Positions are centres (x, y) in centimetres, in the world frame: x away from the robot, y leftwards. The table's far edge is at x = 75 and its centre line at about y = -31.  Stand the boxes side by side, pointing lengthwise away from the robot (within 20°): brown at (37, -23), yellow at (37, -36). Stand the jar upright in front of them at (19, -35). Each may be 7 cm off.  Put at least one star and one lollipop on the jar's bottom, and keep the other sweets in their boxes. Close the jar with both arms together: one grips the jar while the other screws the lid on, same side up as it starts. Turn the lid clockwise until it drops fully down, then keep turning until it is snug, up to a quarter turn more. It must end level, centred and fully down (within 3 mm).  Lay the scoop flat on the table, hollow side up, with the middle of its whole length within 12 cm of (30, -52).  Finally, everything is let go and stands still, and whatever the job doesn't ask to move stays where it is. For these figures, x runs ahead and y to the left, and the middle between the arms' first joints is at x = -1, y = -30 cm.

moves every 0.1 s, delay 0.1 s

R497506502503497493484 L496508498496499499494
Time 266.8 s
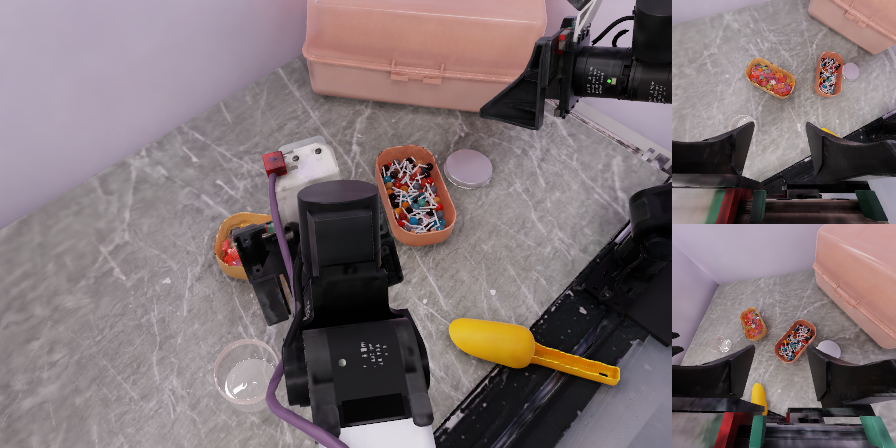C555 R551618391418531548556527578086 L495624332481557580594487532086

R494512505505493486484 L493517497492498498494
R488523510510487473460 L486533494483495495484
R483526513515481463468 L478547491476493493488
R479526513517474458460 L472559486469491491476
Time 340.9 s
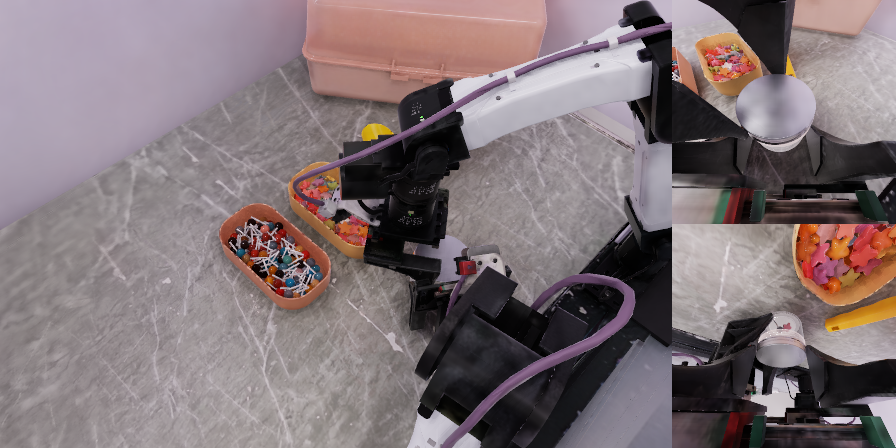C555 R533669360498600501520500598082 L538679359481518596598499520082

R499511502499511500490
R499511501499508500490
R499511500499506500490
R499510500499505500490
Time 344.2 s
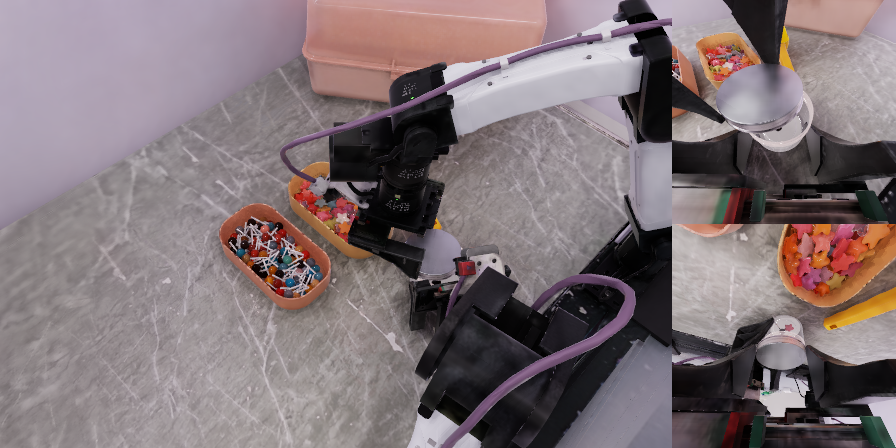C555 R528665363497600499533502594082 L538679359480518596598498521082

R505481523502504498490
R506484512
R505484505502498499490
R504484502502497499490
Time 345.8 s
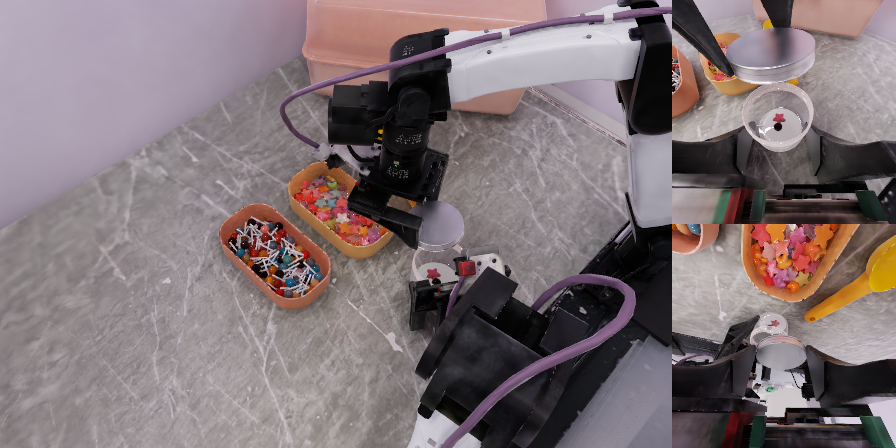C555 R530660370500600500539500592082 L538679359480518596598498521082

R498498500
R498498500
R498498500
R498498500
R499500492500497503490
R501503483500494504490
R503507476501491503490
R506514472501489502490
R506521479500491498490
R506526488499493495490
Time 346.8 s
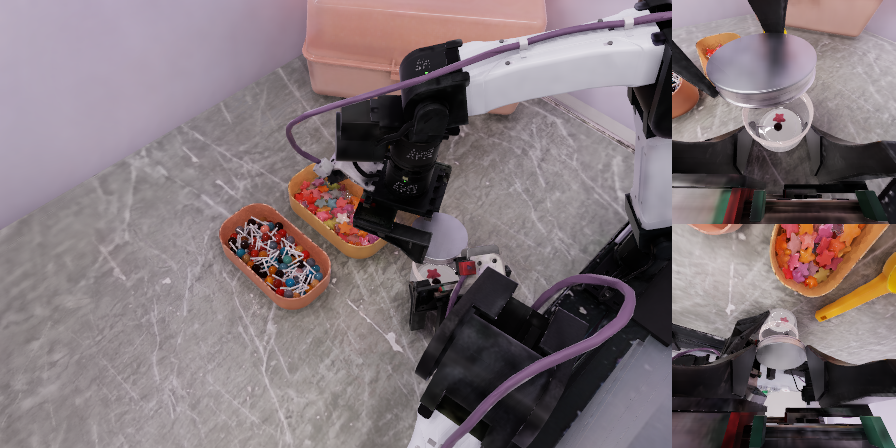C555 R530660363495600501530501595082 L538679359480518596598499520082

R505524496499496495490
R505525499499498495490
R507527499499499494490
R507527499499499494490
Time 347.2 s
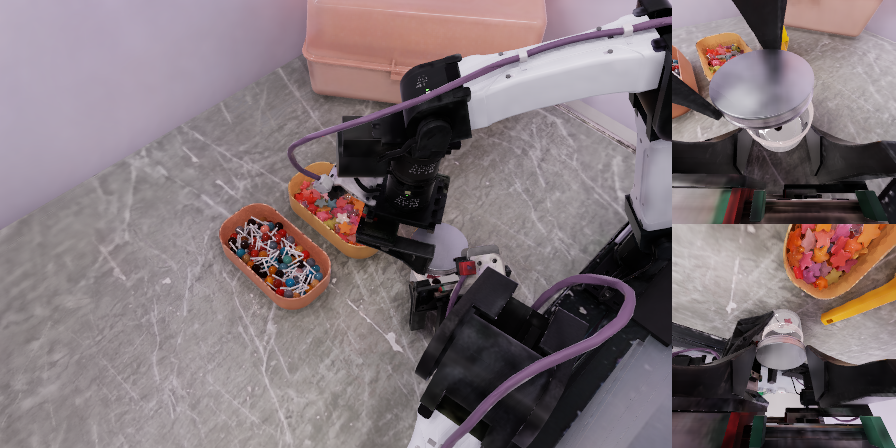C555 R530662361495600501526501597082 L538679359480518596598499520082

R508524498499499495490
R509522497499499495490
R511520497499499495490
R511516496499499495490
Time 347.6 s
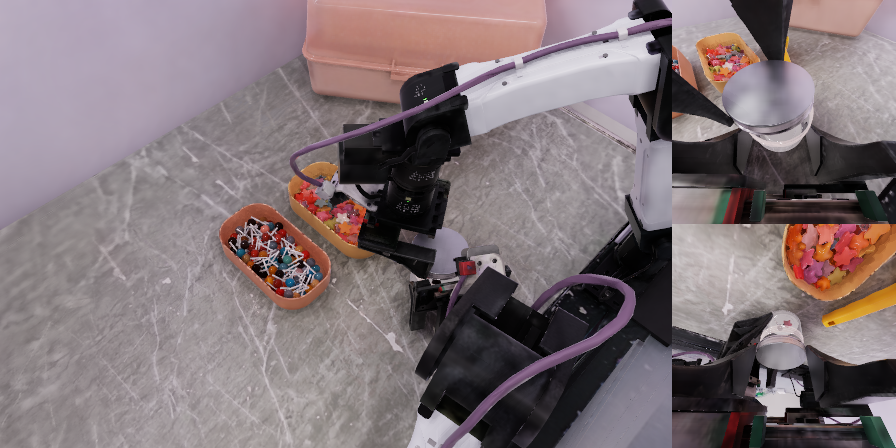C555 R531665361496600501526500597082 L538679359480518596598499520082

R510514497499499496490
R508512497499500496490
R507511498499500497490
R506510498499500497490
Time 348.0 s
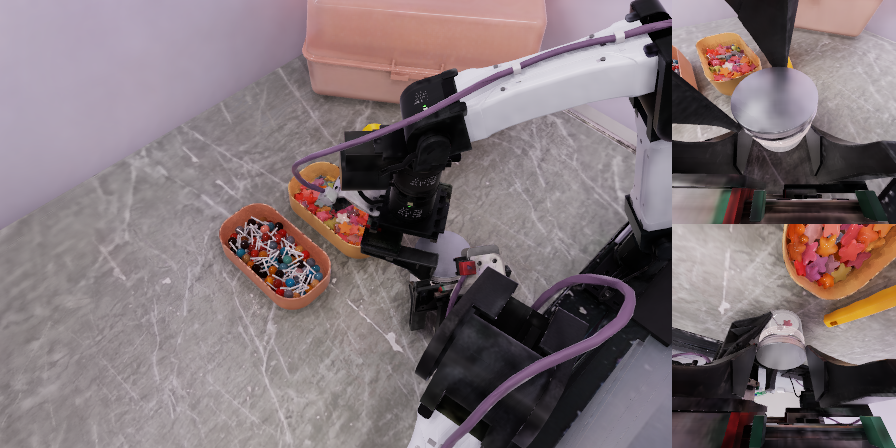C555 R532666360497600501525500597082 L538679359480518596598499520082

R506510498499500497490
R507509498499500497490
R506508498499500497490
R504506498
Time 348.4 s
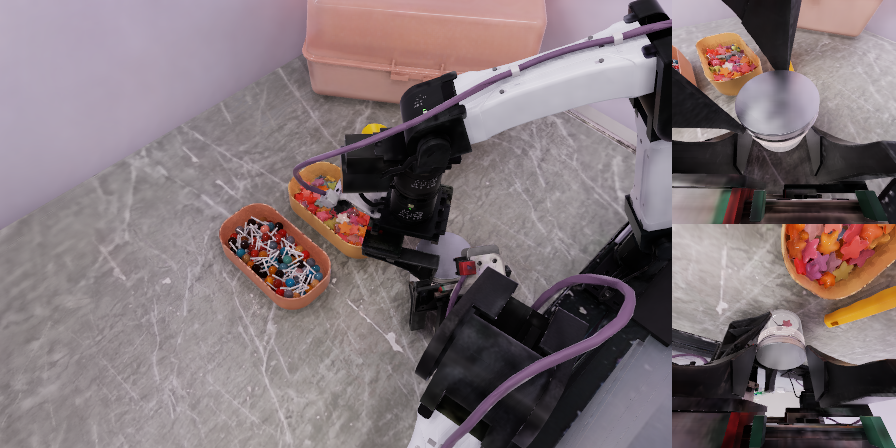C555 R533667360499600501525500597082 L538679359480518596598499520082

R501503498
R501503498
R502502499
R502502499
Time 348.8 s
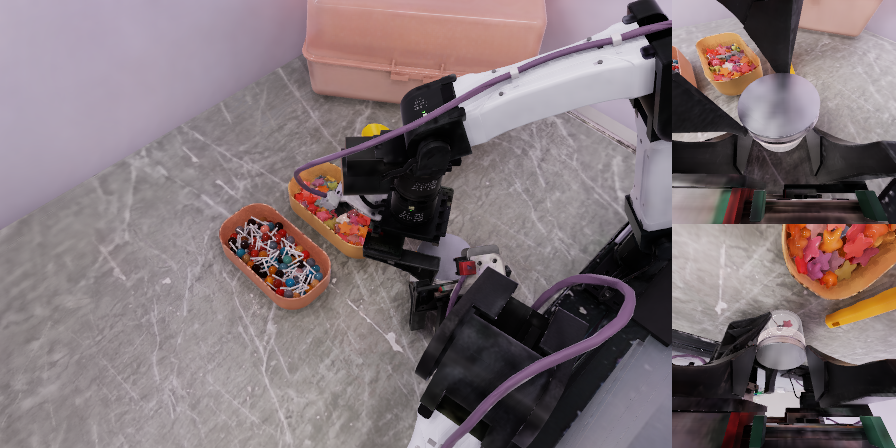C555 R533668360498600500525500597082 L538679359480518596598499520082

R502502500
R502502500
R502502500
R502502500
R501502500
R501502500
R501502500
R501502500
R500502500
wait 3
R499501501
R498501501
R498501501
R497501502
R497502502
R497503502
R498503501
R499504501
R500504501
R502503500
R502503501
R503503501
R503503501
R503503501
R503503501
R503503501
R503503500
R503503500
R503503501
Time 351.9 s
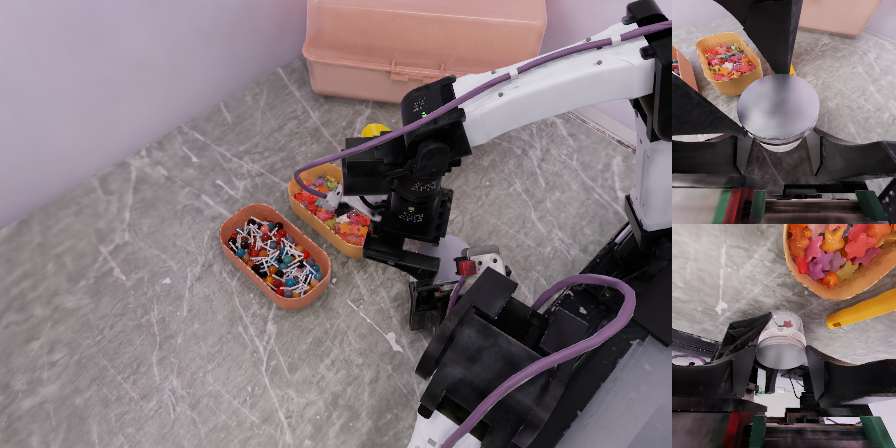C555 R533668360498600500525500597082 L538679359480518596598499520082

R503503501
R502502500
R502502500
R502502500
R502502501
R502502500
R501502500
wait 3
R500498500
R500495501
R498492501
R498490501500500498490
R496491502499500495490
R494492502498500491490
R494494502497500492490
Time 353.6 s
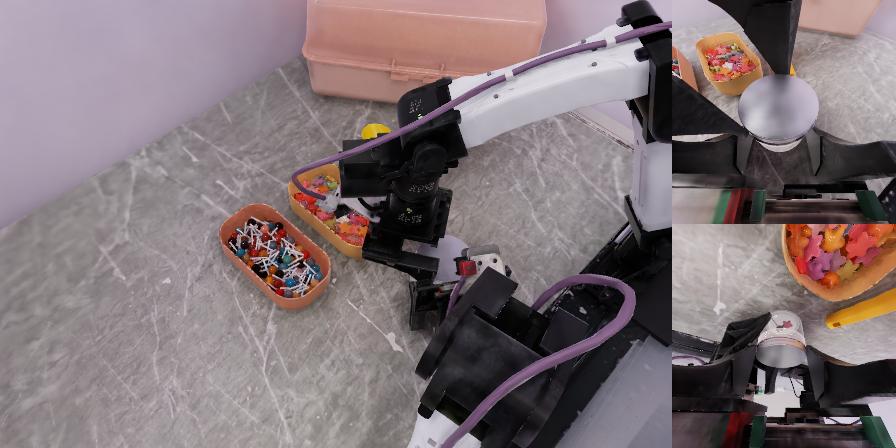C555 R533669360502600500525499597082 L538679359480518596598499520082

R495496502497500495490
R497499502
R495500501
R496501501
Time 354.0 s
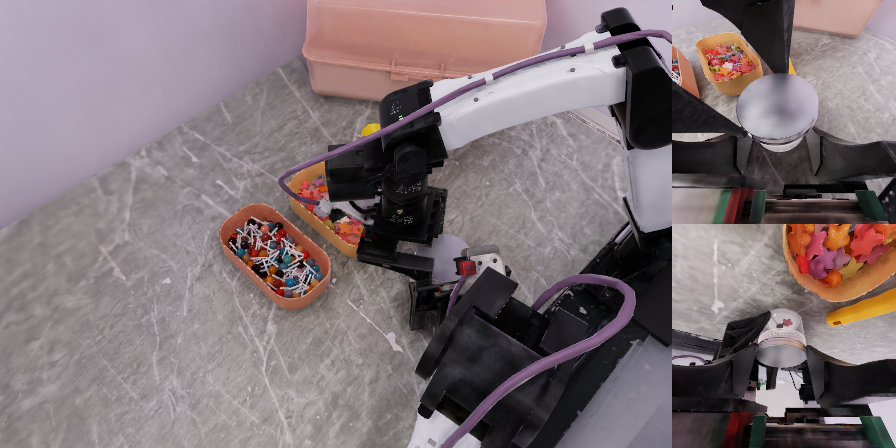C555 R533669360508600499525499597082 L538679359480518596598499520082

R497503501
R499503501
R500503501
R502502500
R503501500
R503500500
R502500500
